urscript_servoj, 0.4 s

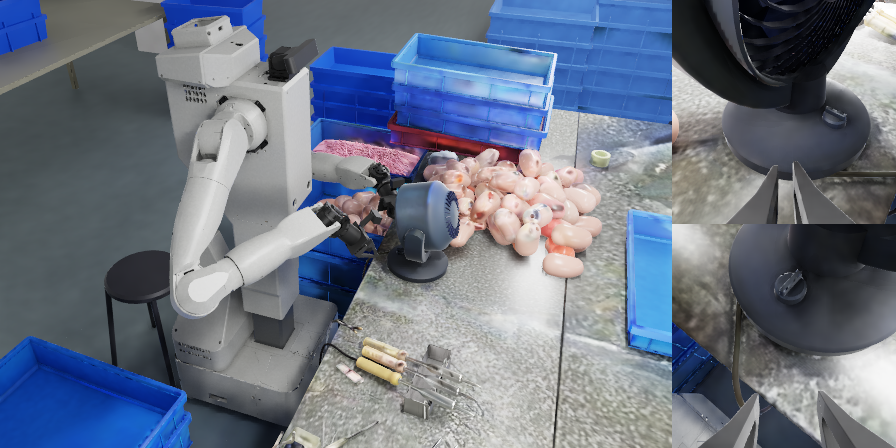R joints -10 -56 43 137 -71 -49 -35, 402 -88 56, 53 42 -74, 62 -79 0, 36. L joints -16 25 -9 -125 13 26 30, 457 79 75, 63 -73 -26, -76 -65 0, 9. Camera 805 -1510 1166, -28 78 -56, 94 34 0
servoj([-0.1801, -0.9779, 0.7514, 2.3854, -1.2401, -0.8528, -0.6139]) # right
rq_move(153) # right
servoj([-0.2800, 0.4379, -0.1647, -2.1841, 0.2331, 0.4571, 0.5313]) # left
rq_move(229) # left

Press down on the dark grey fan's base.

servoj([-0.1827, -0.9817, 0.7588, 2.3752, -1.1989, -0.8156, -0.5678]) # right
rq_move(154) # right
servoj([-0.2577, 0.4285, -0.1844, -2.1638, 0.2258, 0.4563, 0.5232]) # left
rq_move(227) # left
